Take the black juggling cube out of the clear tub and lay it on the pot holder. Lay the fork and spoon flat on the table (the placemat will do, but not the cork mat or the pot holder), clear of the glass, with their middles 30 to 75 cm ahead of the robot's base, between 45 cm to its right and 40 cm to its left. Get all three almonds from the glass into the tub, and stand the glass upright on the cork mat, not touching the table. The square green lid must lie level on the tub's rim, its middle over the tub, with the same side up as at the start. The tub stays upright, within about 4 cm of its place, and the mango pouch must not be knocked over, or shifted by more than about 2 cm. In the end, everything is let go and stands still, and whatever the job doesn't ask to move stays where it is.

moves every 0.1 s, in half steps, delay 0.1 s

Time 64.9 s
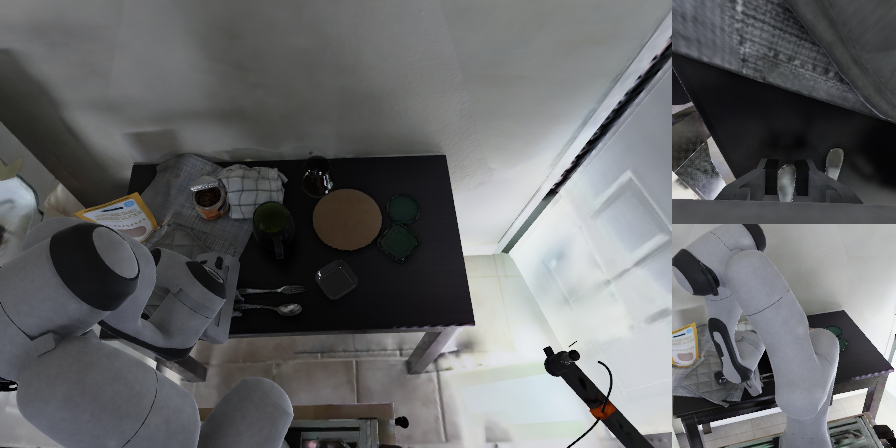C563 R441774336544590497506500600013e418625292

hold
hold
hold
R500502500500500500525
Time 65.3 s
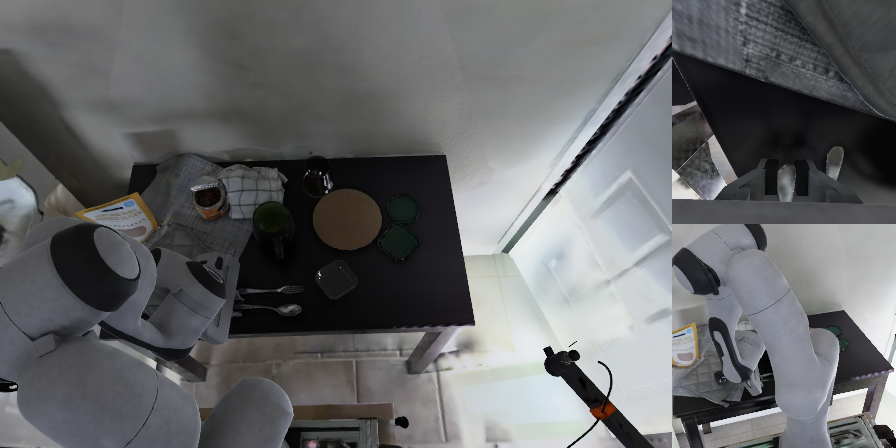C563 R441774336544590497506500600013e418625292

R500502500500500500525
R500502500500500500516
R500502500
R500502500
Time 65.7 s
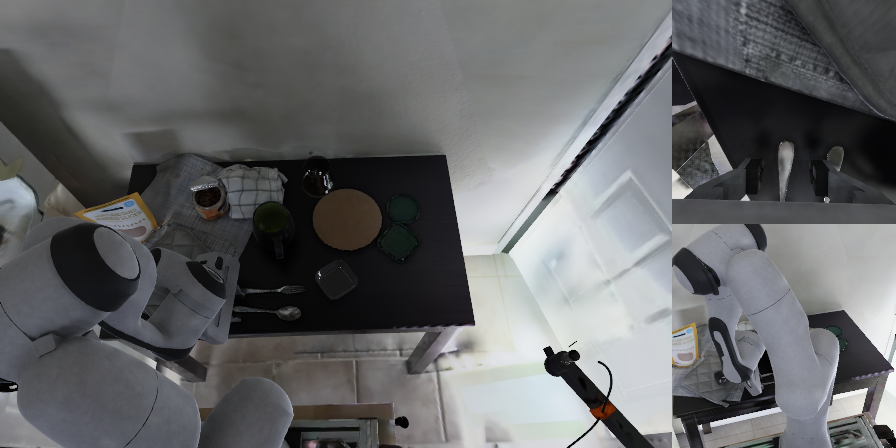C563 R441774336544590497506500600037e419625292

R500502500
R500502500
R500502500
R500490500
R498478500
R496446501
R492414500
R485376497
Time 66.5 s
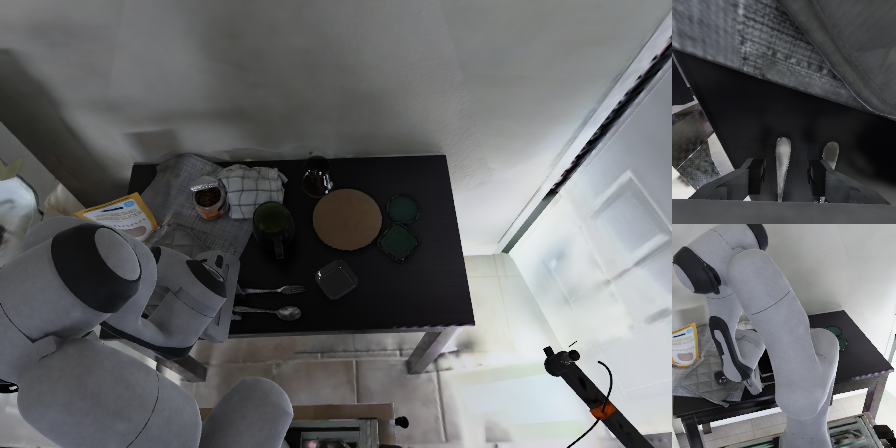C563 R442772337544590498506500600035e421622290

R479352490
R504374518506504527515
R533404544512506555515
R567436569516506572522
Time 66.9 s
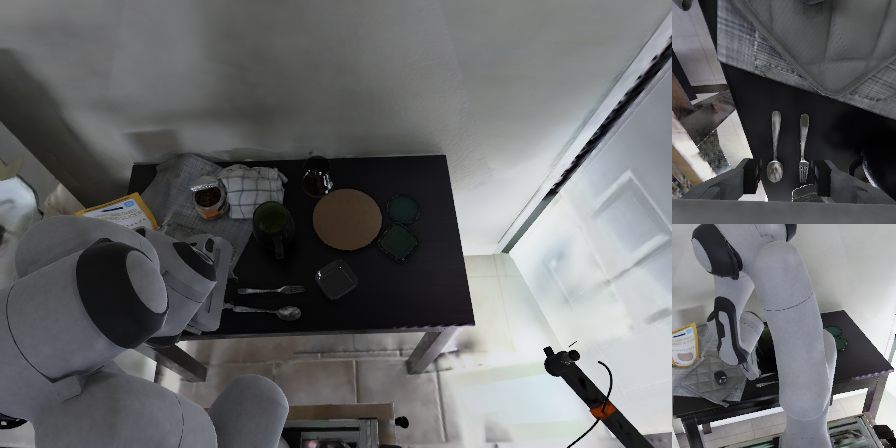C563 R440755340541591500506497600047e434611281

R592454588520506578513
R601464600522506579522
R595468610525506581512e578506538
R594470626526504586508e577516550
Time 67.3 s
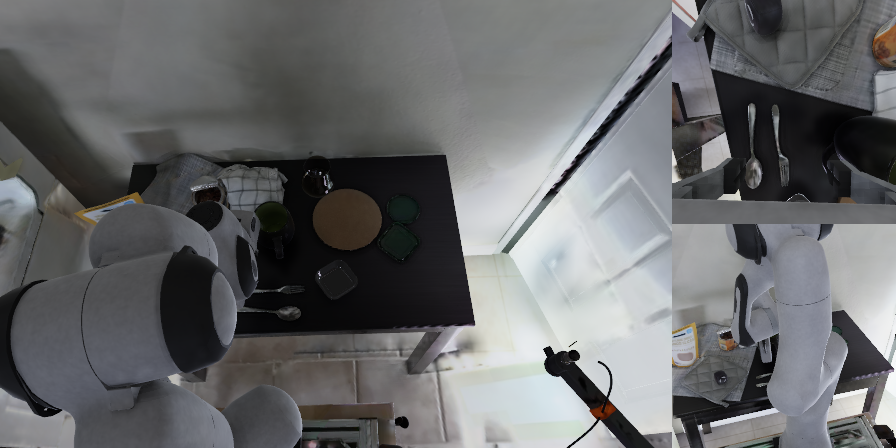C563 R452748351508600505513494599074e450607281

R602468649529504598500e587526566
R617470672529504610500e602542587
R628472694531506620500e618562613
R638478717535506627500e634588640
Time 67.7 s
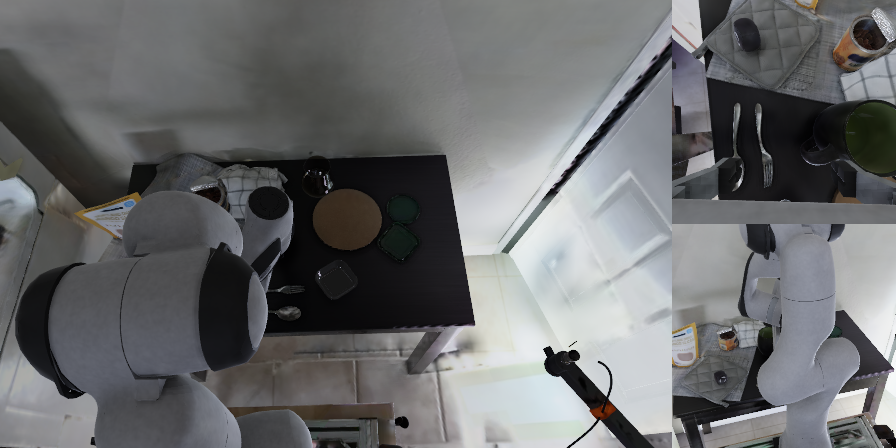C563 R462745359481598508518495598077e458608285

R645488730539506625500e648620661
R644504726534506613500e657652674
R632526708527504601500
R605544691521500592500
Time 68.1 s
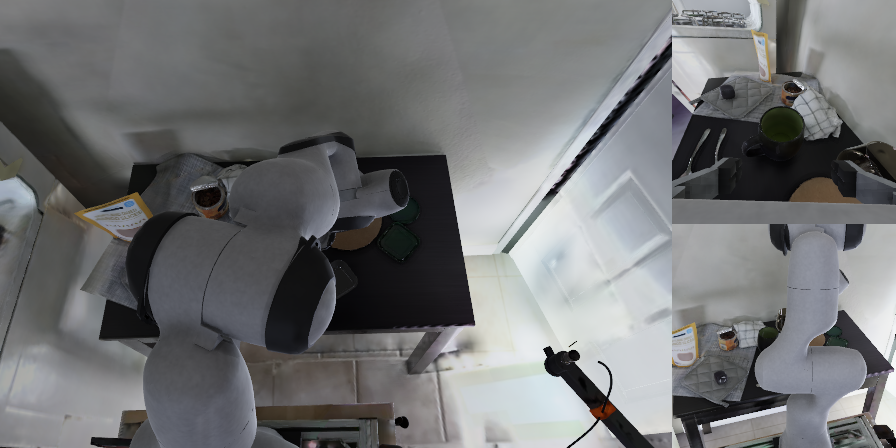C563 R484735383431569524528495596077e475618297

R585546684520498588500
R560548665517498576500
R548546647515498564500
R519550611510500545500
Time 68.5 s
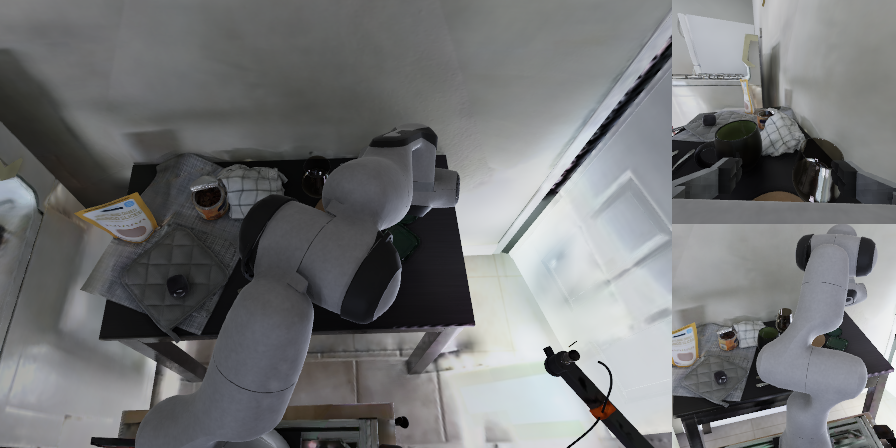C563 R499739404410534528530499595077e495642313

R492550584509500531500
R475544559506500519500
R467534544505500513500
R473520535504500509500
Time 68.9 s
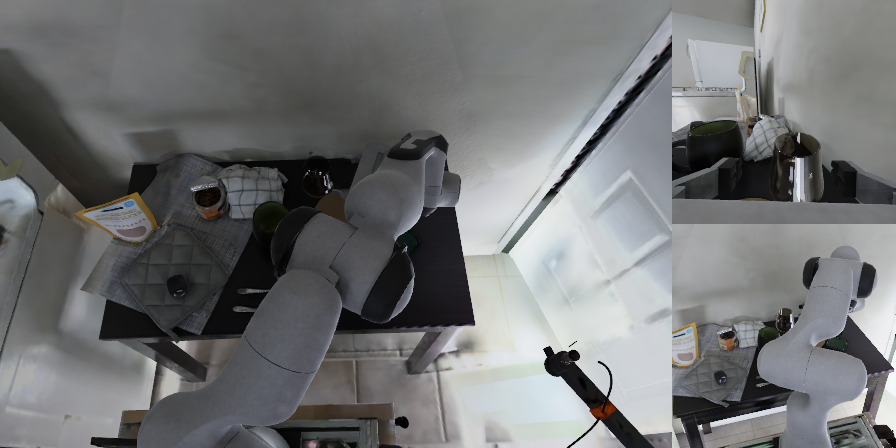C563 R499747414407522528529501596077e501660318

R480514529504502507500
R488508527504502507500
R491508525504504507500
R493508524504504507500
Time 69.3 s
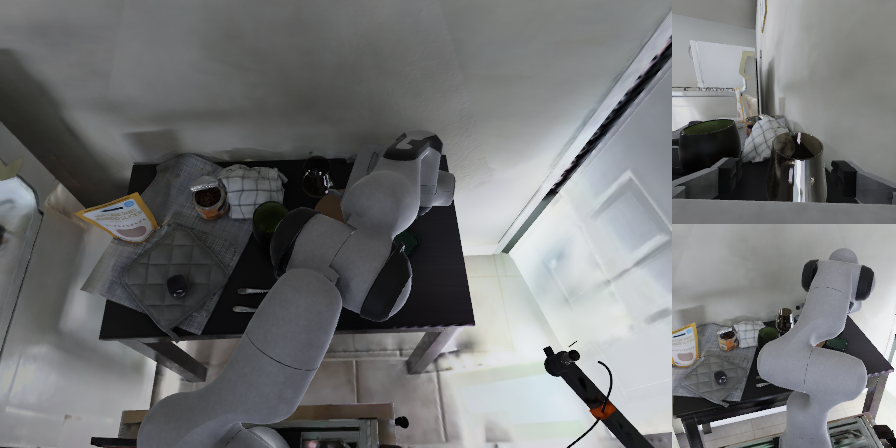C563 R497748415406521527528501596077e501662319

R493508522504504507500
R493508522504504507500
R493508522504504507500
R494510520503502505500
R495508513
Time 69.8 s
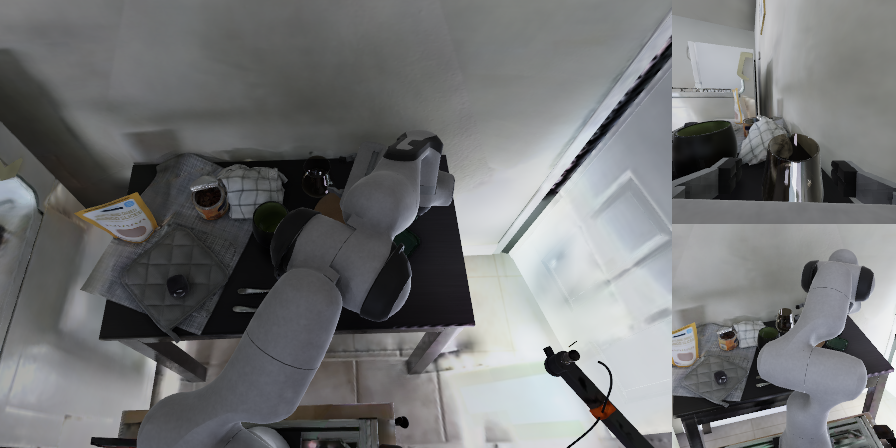C563 R497748416406519529530500595077e501663319

R497504507
hold
R502494500
R502494498
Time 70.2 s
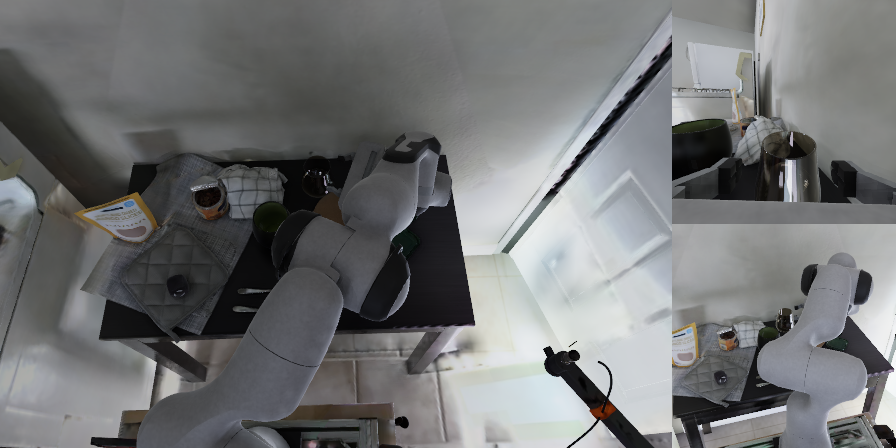C563 R496750418406518529530500595077e501666320

R502494498
R501498496
R501498496
R501498496
R501498496
R501498496
R501498496
R501498496
R501498496
R499498496
R499498496
R499498496
R499498496
R492498502
R483498508
R471500515
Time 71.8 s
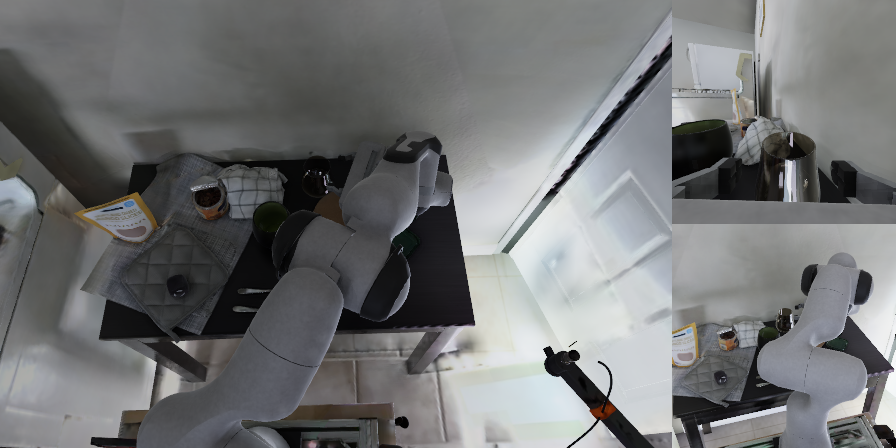C563 R497750418406517529530500595077e501666320

R457500520
R450504524
R448506524
R454508523
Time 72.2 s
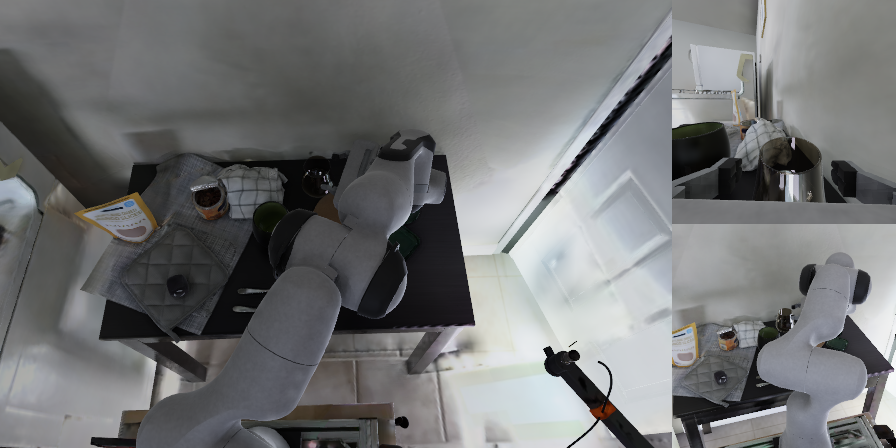C563 R492749419405516528528500596077e499666321

R461508519
R471506517
R479506515
R484506512
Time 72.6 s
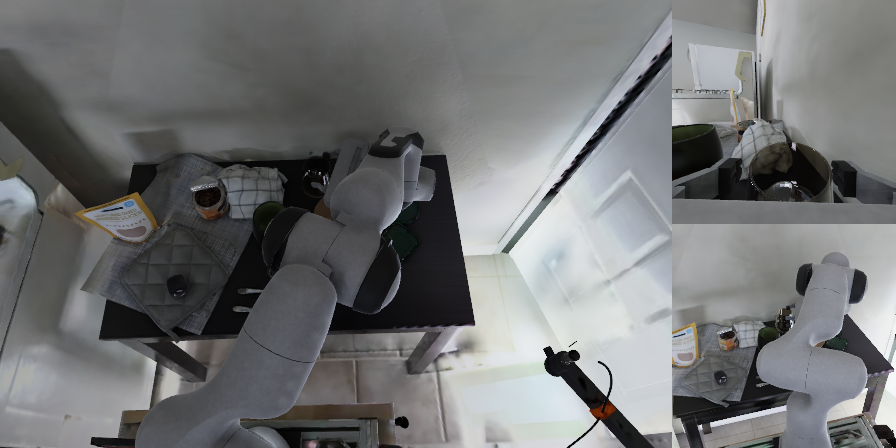C563 R487750421405517527528501596077e497666322

R488506511
R490504510
R492504510
R492504510502504498491
R492504510502504498491
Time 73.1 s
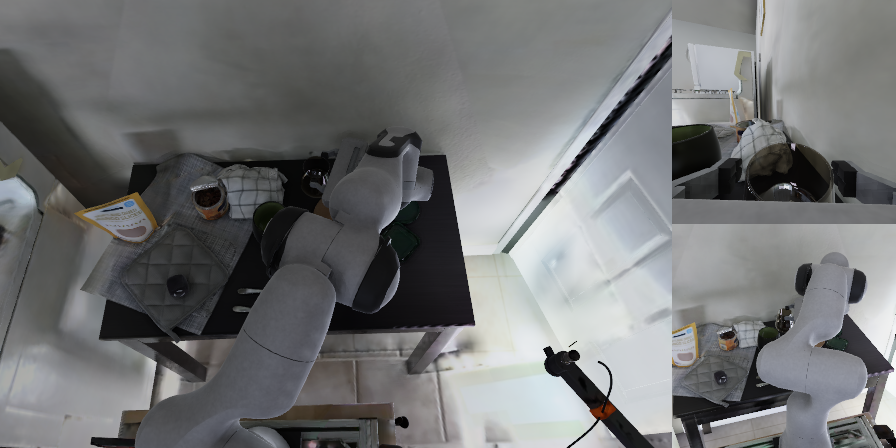C563 R486751421405517528528501596074e497666322

R494504508502504498483
R495504505502502498491
R497504503500500498491
R500504500500500500491
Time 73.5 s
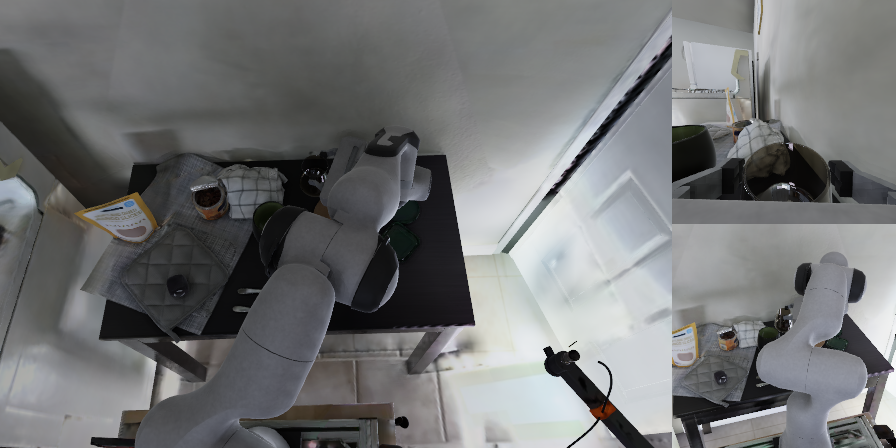C563 R485751422406517529530501595072e496665322

hold
R502504498
hold
R502504498
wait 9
R502494498
R502486498
R502462498
R502436498
R504414483496502501490
R505392466490506500490
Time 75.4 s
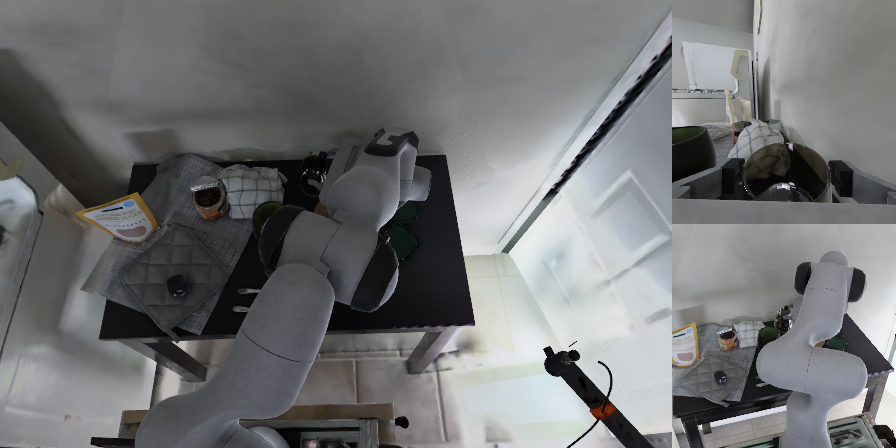C563 R485750422406517530530501595072e496663322

R509398422476514503490
R512412382462524505490
R514432345452530507490
R512444321446536508490
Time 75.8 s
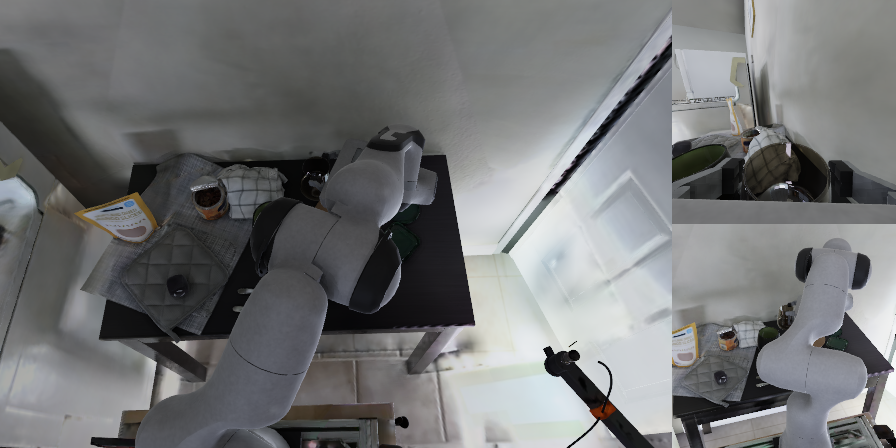C563 R487741413408520533535511593072e495649317

R510450311443538511490
R508450311443538511490
R506450318443538511490
R507448324445538511490
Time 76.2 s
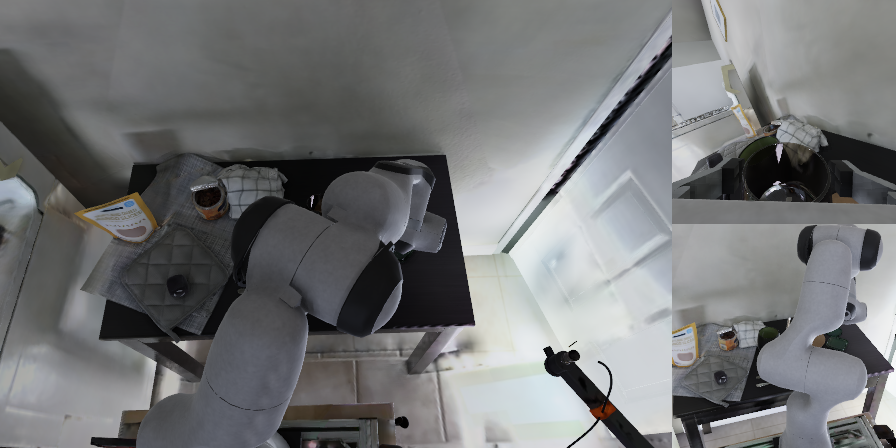C563 R490740385413527541549537579072e493631305

R506450337445538511490
R508454344445536511490
R506460372443534511490
R507468394443530513490
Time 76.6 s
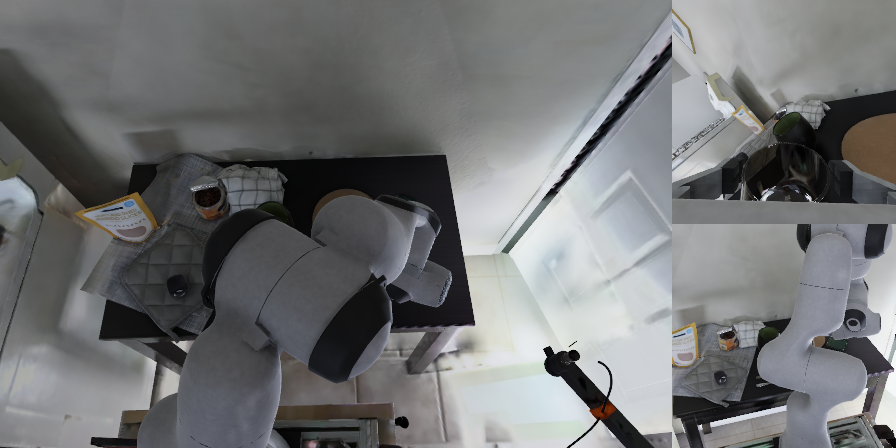C563 R492739359420536549560559555072e488618292

R506476429442528515490
R506484454442526515490
R506494482442526517490
R506500501443524519490
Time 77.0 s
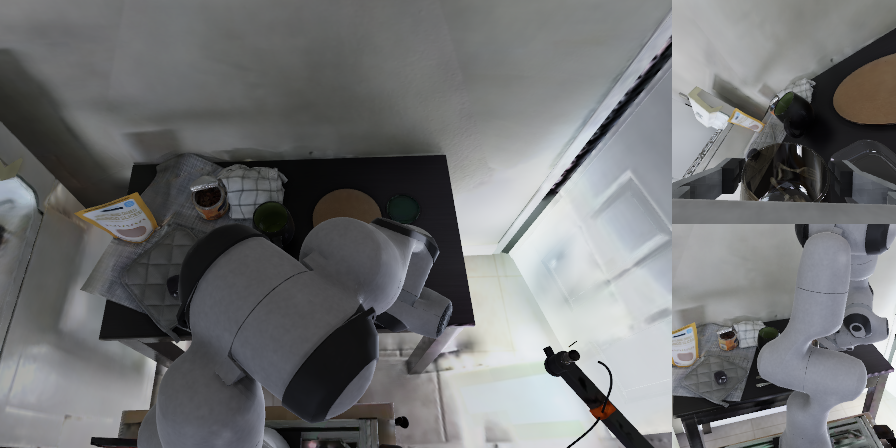C563 R493740346425544550561575525072e485612284

R506502515445522519490
R505504521447518518490
R504504526455514517490
R506506527462512513490
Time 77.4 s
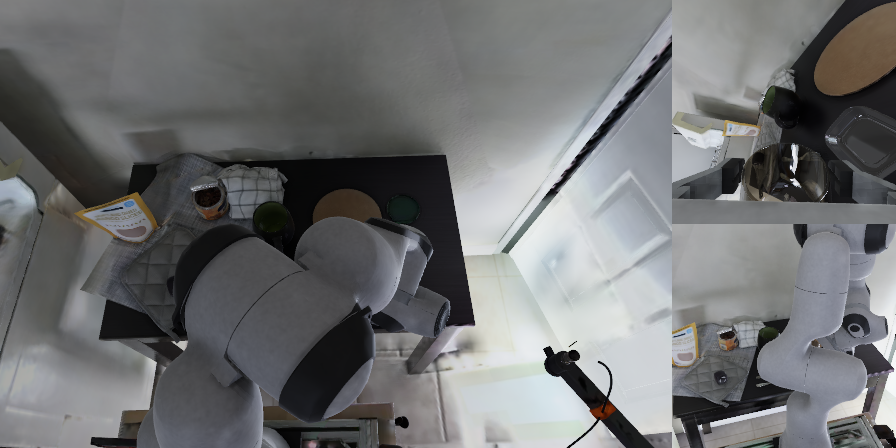C563 R493742345427550547555584496072e484612284

R510504526471508509490
R510504526479504507490
R512502526487500505490
R512500524491498504490
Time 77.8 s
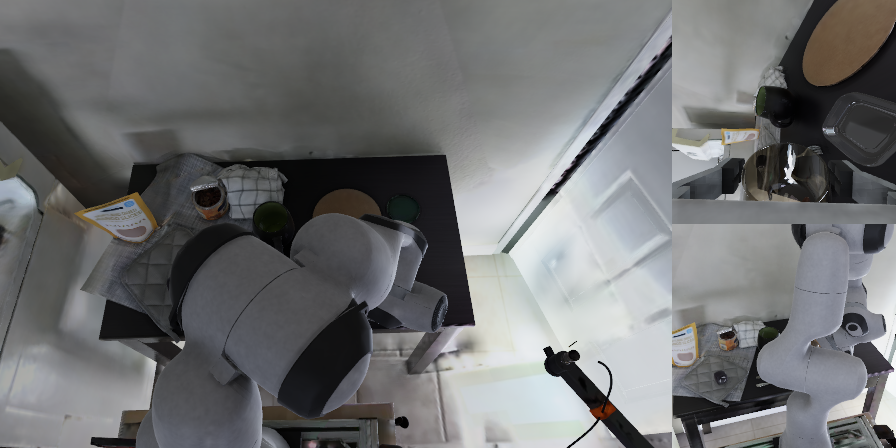C563 R493743345428552545550585482072e483612285

R512498524492496502490
R512498524492496502490
R512496524494496501490
R510496524
